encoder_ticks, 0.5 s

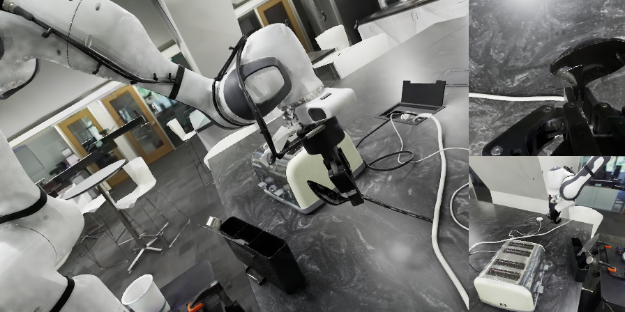R joints -21 15 14 -126 -19 140 37, 549 -93 165, -1 -15 -99, 53 84 -13, 14. Camera 333 -548 505, 12 95 -30, 83 -26 -49
1813,2219,2203,617,1835,3635,2474,14

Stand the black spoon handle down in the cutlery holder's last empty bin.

1801,2039,2255,561,2020,3368,2215,0
